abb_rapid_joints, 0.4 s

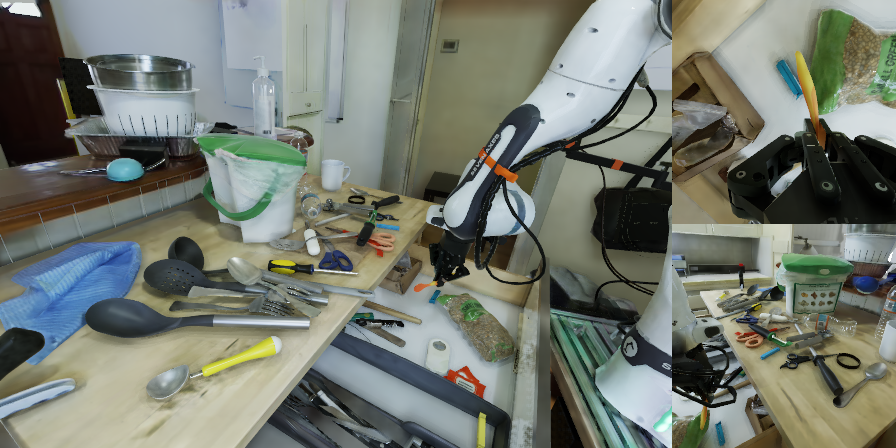R joints -6 12 -20 -155 33 175 -97, 360 -230 -96, 12 -8 -99, -62 77 -13, 11. Camera 465 543 410, 21 -87 -44, -96 -26 5
MoveAbsJ [-6.0,12.3,-19.5,-155.1,33.1,174.5,-97.5], vmax, fine, tool0;
g_MoveTo 11.5;

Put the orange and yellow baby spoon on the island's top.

MoveAbsJ [-5.6,12.6,-19.8,-154.7,32.9,174.9,-97.3], vmax, fine, tool0;
g_MoveTo 0.1;
